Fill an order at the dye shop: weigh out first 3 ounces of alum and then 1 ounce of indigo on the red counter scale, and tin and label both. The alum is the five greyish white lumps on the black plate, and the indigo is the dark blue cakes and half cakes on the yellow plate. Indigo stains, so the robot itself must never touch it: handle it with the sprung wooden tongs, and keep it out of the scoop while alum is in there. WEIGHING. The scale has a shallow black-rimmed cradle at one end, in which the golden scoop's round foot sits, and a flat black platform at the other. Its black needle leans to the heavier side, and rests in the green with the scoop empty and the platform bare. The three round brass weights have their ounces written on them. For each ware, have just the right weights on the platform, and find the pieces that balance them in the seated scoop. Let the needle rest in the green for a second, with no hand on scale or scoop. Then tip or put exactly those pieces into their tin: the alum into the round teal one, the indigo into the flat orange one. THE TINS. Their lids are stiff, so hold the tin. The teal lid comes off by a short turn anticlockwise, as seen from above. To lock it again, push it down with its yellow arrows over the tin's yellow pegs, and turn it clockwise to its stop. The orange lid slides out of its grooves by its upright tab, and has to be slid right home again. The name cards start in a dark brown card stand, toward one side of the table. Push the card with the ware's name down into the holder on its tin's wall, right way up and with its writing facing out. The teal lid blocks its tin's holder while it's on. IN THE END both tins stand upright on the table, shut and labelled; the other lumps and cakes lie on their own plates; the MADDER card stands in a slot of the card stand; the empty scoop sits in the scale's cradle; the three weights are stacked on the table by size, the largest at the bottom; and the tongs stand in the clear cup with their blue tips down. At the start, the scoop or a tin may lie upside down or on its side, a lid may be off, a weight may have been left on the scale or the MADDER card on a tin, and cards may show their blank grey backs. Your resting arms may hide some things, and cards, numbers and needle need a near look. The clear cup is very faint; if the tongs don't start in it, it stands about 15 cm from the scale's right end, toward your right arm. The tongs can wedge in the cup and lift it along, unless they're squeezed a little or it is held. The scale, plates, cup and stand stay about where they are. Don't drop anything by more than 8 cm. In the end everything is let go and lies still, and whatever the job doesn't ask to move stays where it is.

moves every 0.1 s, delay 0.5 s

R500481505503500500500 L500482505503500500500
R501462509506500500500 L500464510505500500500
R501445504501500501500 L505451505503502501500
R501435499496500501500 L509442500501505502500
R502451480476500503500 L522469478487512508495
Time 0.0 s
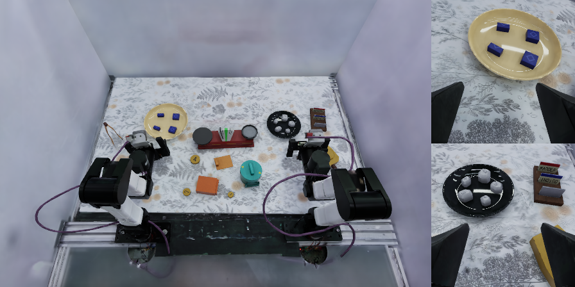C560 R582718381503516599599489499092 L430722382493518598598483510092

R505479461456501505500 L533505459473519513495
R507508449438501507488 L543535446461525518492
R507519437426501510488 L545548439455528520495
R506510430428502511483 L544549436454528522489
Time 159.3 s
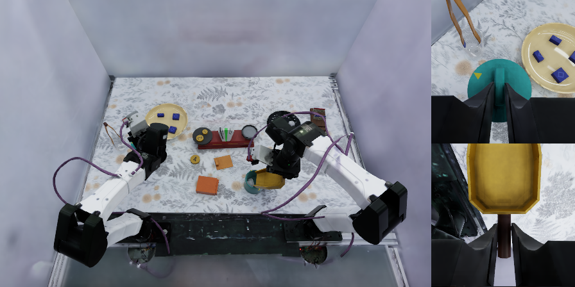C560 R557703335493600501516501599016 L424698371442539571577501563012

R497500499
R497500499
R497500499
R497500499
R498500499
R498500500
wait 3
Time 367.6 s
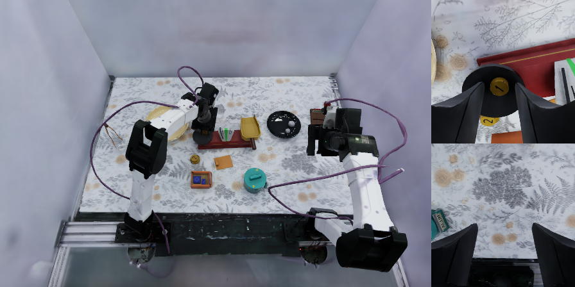C560 R585695358498583556600501501069 L484726398506593537598500483039

L500500499500500500460
L500500499500500500474
L500500499499500500478
L500500499500500500478
L500500499500500500478
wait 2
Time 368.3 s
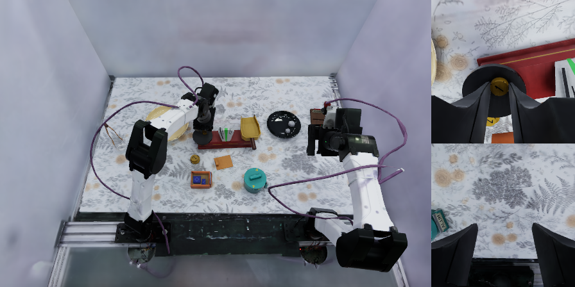C560 R585695358498583556600501501069 L484726398506593537598501483022

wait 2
L502484503502500498490
L505468508504500497490
L497470492502489498490
L489473477501479499490
L481481462500465499490
L474484453501455499490
L474485453503448499490
L474487456505445499490
L476493463506448500490
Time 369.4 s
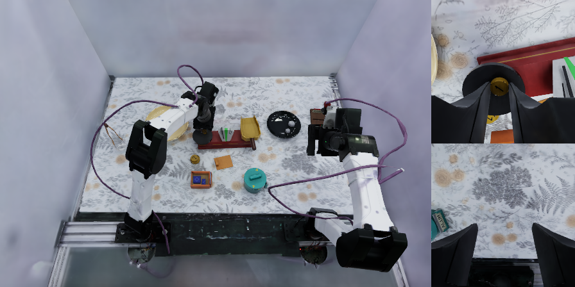C560 R585695358498583556600501501069 L483724396505593536599499488022

L478499469506453501490
L483503482505466501490
L488505492505476502490
L492498500505486502490
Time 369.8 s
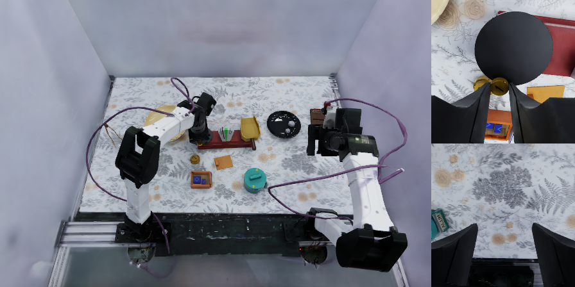C560 R585695358498583556600501501069 L476725380490595531596501528022

L495493504506492502490
L496490506505495502490
L496490506505496502490
L496490506505497502490
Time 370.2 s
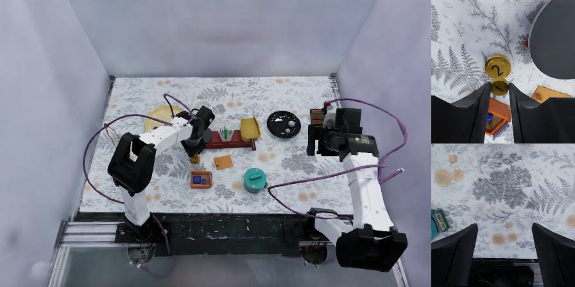C560 R585695358498583556600501501069 L471729370479595525581502559022

L496490506505498502490
L497490505504498502490
L498491504503499501490
L499491503
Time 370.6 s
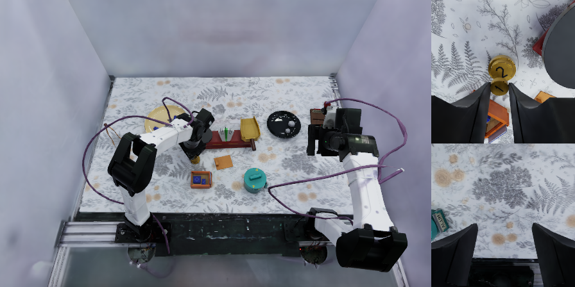C560 R585695358498583556600501501069 L471730370478594524577502563022

L501492503
L502494502
L502496501
L501499500
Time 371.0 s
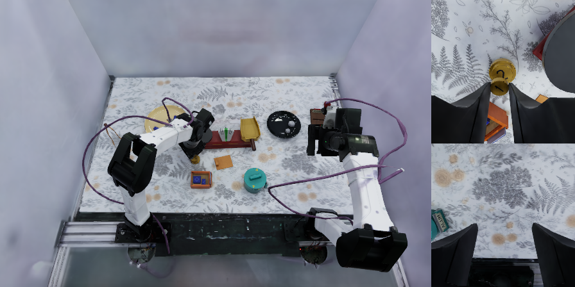C560 R585695358498583556600501501069 L470729370475593526576502565022

L501500500
hold
hold
L501506500499501499490
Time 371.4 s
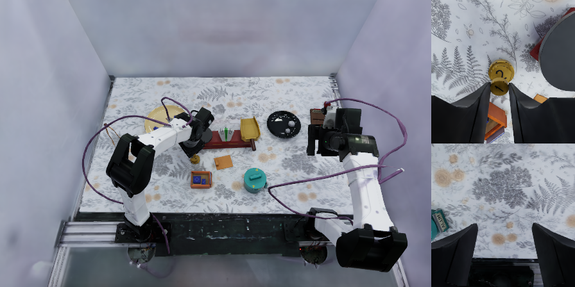C560 R585695358498583556600501501069 L470727371475593528576500565022

L500512500497501497490
L500517500497501497490
L501523498497502497490
L500526497497502498490
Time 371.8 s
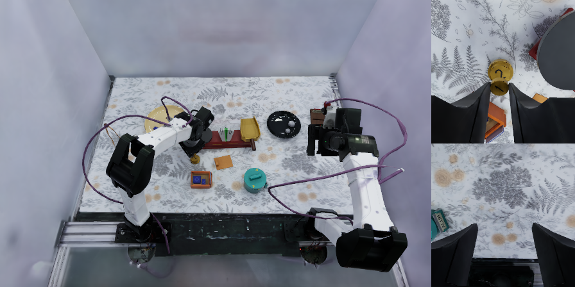C560 R585695358498583556600501501069 L470727371476593528576500565022

L499527496496502499490
L499522497496502499490
L499519497496502499490
L498520496495502500490
L497520494495501500490
